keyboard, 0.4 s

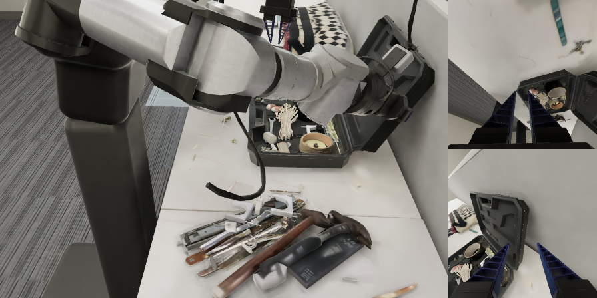R 374 452 825, 69 37 62, 59 20 -78, 62. L 162 507 1344, -8 98 -19, 91 -1 -41, 27. Camera 670, -1 57 82, 100 1 0

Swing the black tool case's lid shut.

L> f1
